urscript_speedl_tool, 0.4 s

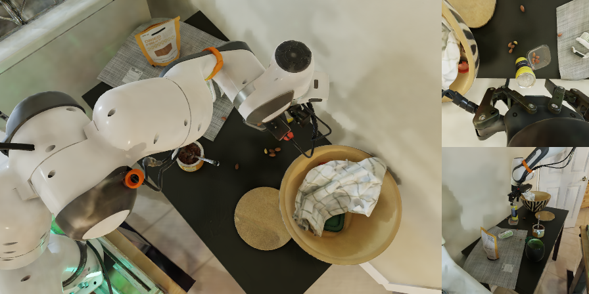R 176 943 408, 12 99 10, -64 0 77, 89. Camera 1104, 0 95 30, 100 0 0

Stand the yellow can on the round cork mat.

speedl(in_tool([-0.001, 0.001, 0.047, 0.00, 0.00, 0.00]), a=5)
rq_move(1)
